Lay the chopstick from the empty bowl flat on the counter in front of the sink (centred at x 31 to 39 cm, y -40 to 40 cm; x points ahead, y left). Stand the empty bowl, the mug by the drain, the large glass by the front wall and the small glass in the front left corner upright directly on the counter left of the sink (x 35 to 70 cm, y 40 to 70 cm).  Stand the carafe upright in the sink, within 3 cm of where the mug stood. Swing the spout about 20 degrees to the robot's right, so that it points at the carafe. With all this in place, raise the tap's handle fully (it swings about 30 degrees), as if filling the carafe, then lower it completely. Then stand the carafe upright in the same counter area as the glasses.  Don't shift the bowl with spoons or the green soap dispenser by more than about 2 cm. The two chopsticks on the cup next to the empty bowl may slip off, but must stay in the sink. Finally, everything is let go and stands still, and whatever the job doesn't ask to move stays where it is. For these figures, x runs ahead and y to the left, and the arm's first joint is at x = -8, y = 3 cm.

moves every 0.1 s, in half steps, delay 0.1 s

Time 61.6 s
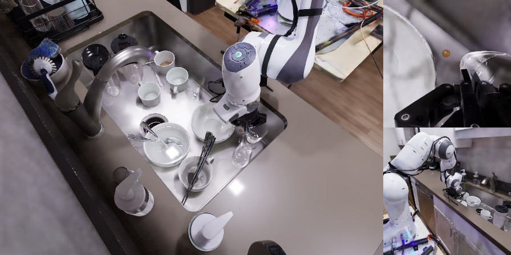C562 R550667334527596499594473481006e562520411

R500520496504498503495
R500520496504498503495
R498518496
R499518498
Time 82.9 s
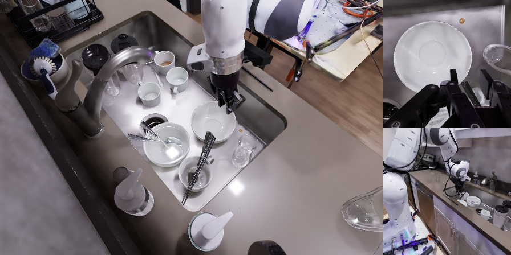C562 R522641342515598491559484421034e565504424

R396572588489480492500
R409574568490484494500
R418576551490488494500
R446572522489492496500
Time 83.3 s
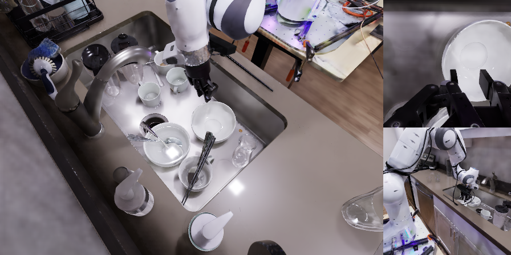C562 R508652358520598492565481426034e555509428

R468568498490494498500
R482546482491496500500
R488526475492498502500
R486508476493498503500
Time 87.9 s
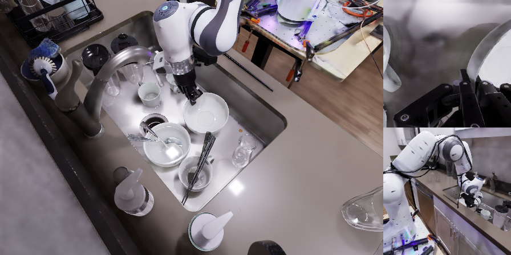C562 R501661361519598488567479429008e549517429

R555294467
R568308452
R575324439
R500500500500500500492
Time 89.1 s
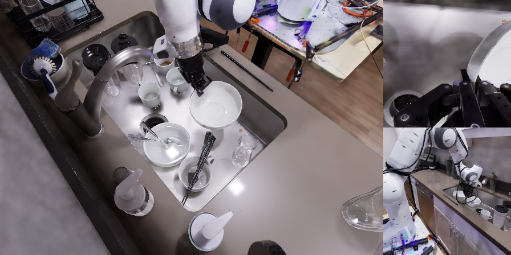C562 R506643355521597490568478430008e557506430

R498488501
R501490502
R504492503
R505494502
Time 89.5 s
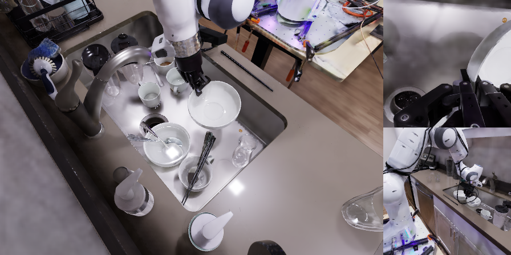C562 R505642354520597489568478430008e557506431

R506496504
R506498504
R507500505
R507500505
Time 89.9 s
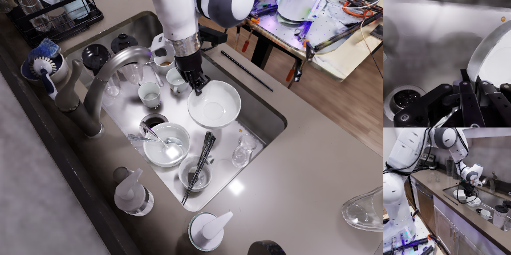C562 R505641354521597489568478430008e557506431

R507500505
R504500505
hold
hold
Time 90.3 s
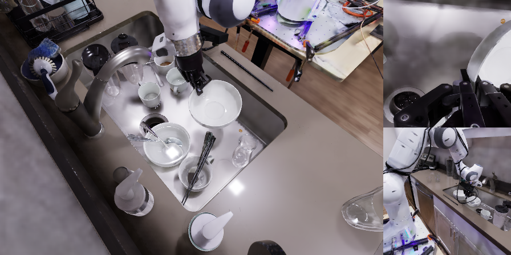C562 R506642355521597489568478430008e557506431

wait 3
R505498497
R514496498
R518486487
R521476474500502500492
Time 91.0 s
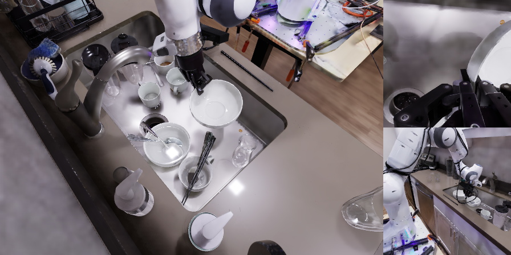C562 R507641355521597489569478431008e558505431

R528450451498506501492
R536430432499510503492
R552410406501516502492
R563398387501518502492
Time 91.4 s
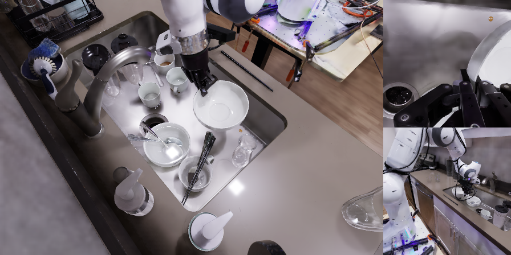C562 R511633347519597487568477430008e561502430

R573406370501520502492
R575416360498522501492
R576440353498524501492
R574458349500524500492
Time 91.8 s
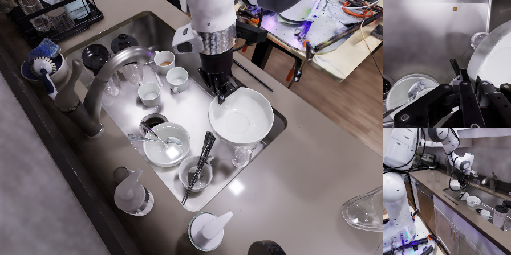C562 R523619328516597484563477425008e569499427

R573472343500524500492
R569482338501524502492
R562496335502522504492
R558506334503520505492
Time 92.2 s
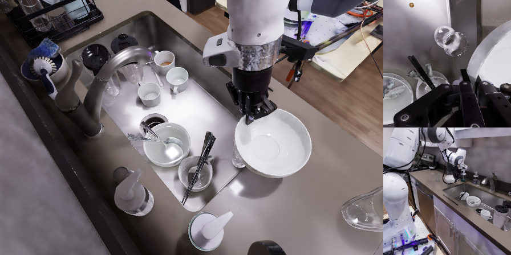C562 R538612307515597480555475420008e574501419

R548522346504518505492
R541534354504516505492
R521556383505512506492
R507574408505510506492
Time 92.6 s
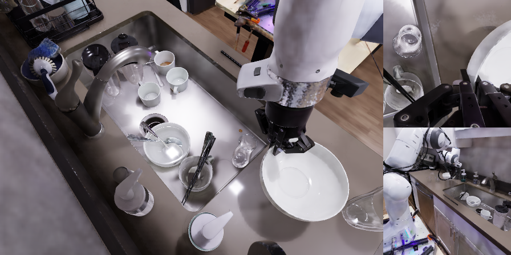C562 R548612290514597479551475418008e576508410

R491578440505508506492
R483574459504506505492
R477560471503504505492
R479546475502504508492
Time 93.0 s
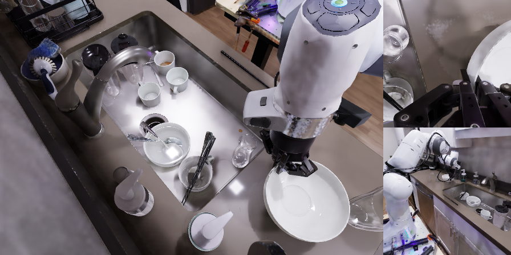C562 R551621284514597480549476416008e576516404

R482538476502504508492
R485532474500504509492
R485528474500504509492
R486524476500504509492
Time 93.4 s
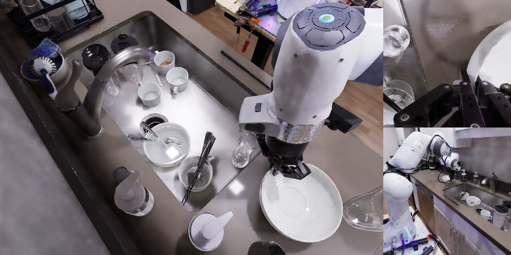C562 R550624284514597481549476416008e575518403

R486522476500504509492
R486520476499504507492
R486520476499504507492
R490518478501504506492
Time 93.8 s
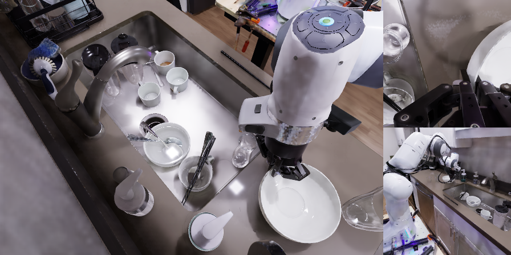C562 R549625283513597481549477416008e575519402

R491512482
R494504487
R496500495
R497500504
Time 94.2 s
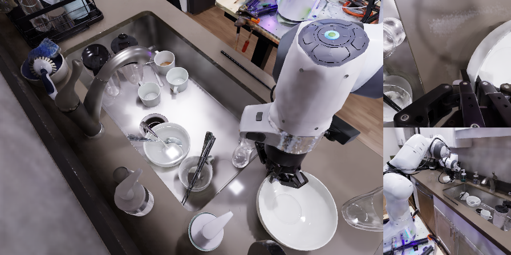C562 R548627280510597480549478415008e576522400

R499500507
R500500509
R502500508
R502500508
R502500508
R502500508
R502500508
R502500508
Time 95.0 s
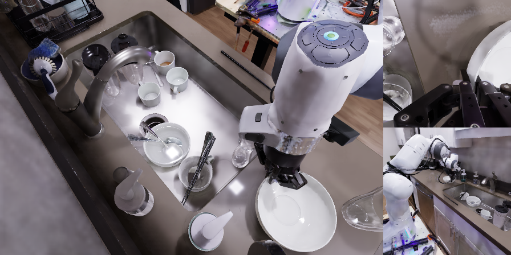C562 R548627280510598480548478415008e576522400

R502500508
R502500508
R502500508
R501500506
R503500505
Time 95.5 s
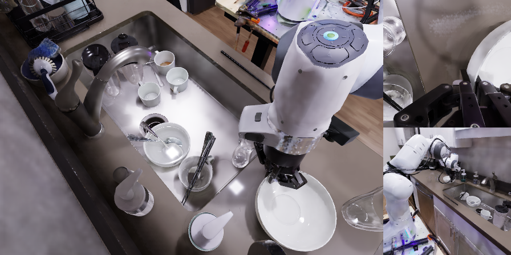C562 R548627280510598481548478415008e576522400

R503500505
R502500504
R504500503
R504500503500498500526
R504500503500498500526
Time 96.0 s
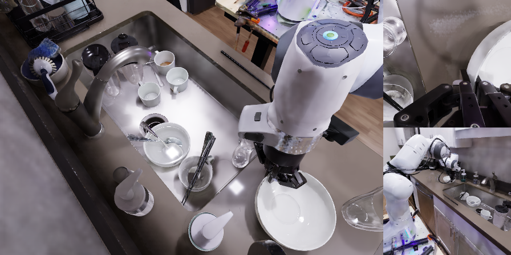C562 R548627280510598481548478415009e576522400

R502498504500498500525
R502494499498498501515
R497466504498500501505
R495442507
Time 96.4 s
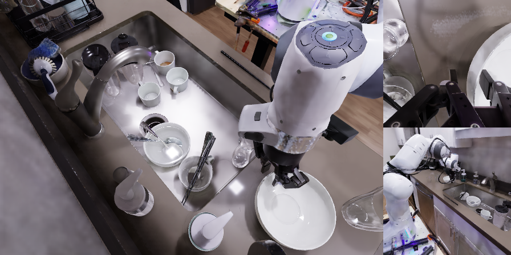C562 R548627281511598482548479415035e576521400

R480432527
R467434547498504501500
R441464584500510500500
R421494613500514500500
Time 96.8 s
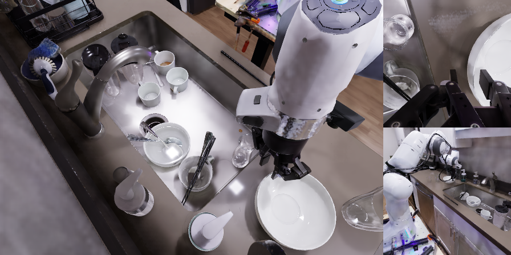C562 R543617286508598482547480414035e575515405

R406522632499520503500
R398538638497524504500
R399548640498528505500
R400548637496528506500
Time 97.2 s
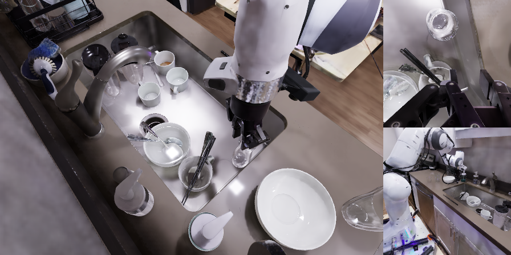C562 R528621304505598483539483409035e572508413

R400548633496530506500
R399546631496532506500
R397546627496534506500
R396546625496536506500
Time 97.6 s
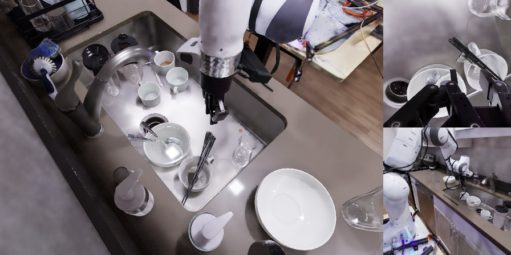C562 R510631329498599485524486404034e569504420

R393544625497538508500
R393542623497538508500
R390540622497538508500
R389540620499538507500
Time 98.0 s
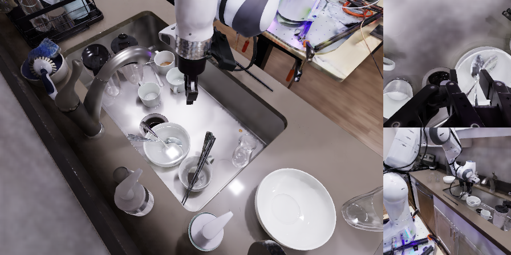C562 R496638348493599488510488401034e565504424

R386544617499536507500
R382550615499536507500
R380560611497532508500
R377568608497530508500
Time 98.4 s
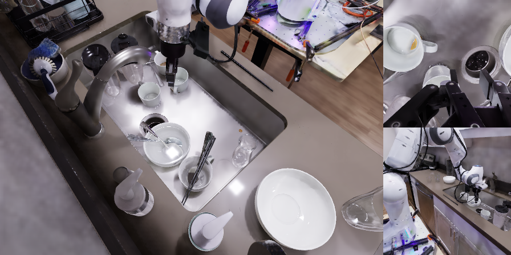C562 R481643370489599492494491401034e560505428

R386574590496526506500
R392578572496520506500
R411576532496512506500
R428576502496506506500
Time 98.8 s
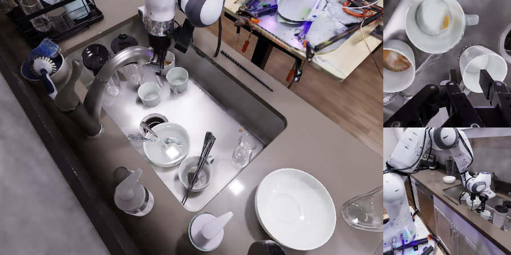C562 R468652388487599495481492402034e553510431

R447558481496502506500
R457538472496500506500
R463522474494498505500
R464512475494500505500
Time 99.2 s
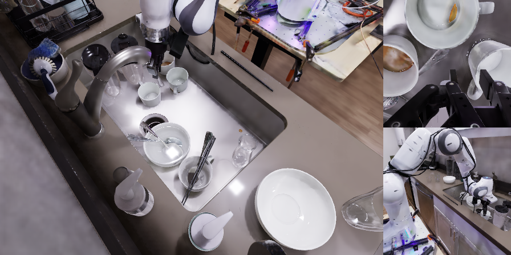C562 R465659390487599496479493403034e549516430

R466508476494500505500
R469510477495500504500
R473510480495498504500
R481510483
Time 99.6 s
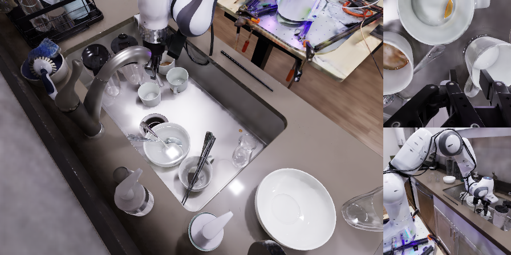C562 R462659389486599494479491403034e548517429

R489506490
R495502494
hold
R502496499
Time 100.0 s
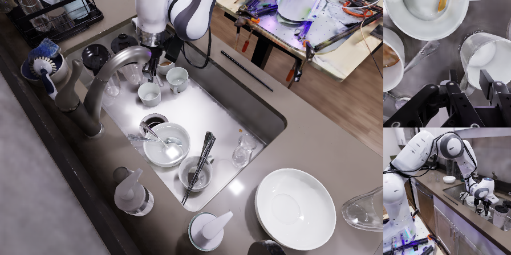C562 R460661387485599493480490403034e547520429

R504496503
R505496502
R505496502
R505496502
R504496505
R504496505
R504496505
R504496505
R504496505
R504496505
R504496505
R504496505
R504498503
R504498503
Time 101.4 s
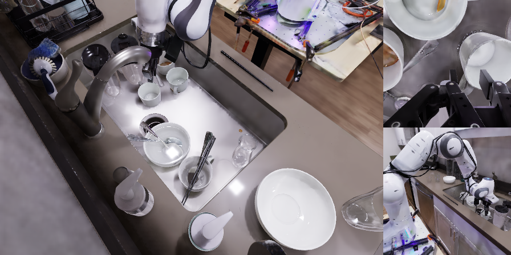C562 R461660387485599493480490403034e547519429

hold
hold
hold
hold
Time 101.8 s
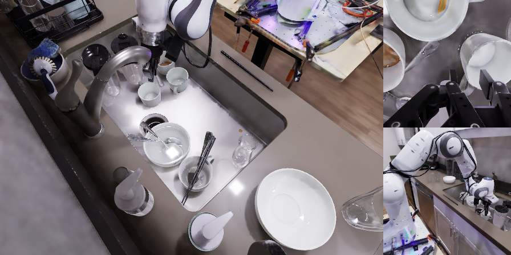C562 R461660387485599493480490403034e547519429

hold
R494524496
R490548494
R488568493
R481582489
R474576484
R471566481
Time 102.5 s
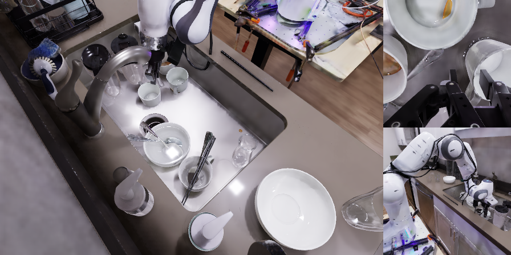C562 R462666388486599494480491402034e546522428

R471552481
R471542481
R473532482
R476524483
